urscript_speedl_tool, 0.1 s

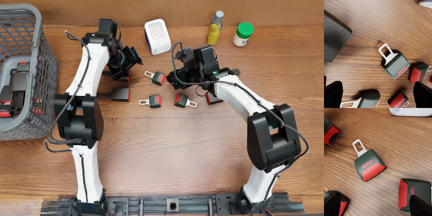R 65 793 430, -53 74 42, 80 27 53, 68. L -98 790 459, 42 89 18, 77 -46 45, 71. Camera 888, 1 94 35, 100 -1 0

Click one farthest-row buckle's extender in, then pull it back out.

speedl(in_tool([0.032, -0.034, 0.034, 0.14, 0.09, -0.53]), a=5) # right
rq_move(78) # right
speedl(in_tool([0.045, -0.029, -0.025, 0.16, 0.06, -0.71]), a=5) # left
rq_move(67) # left
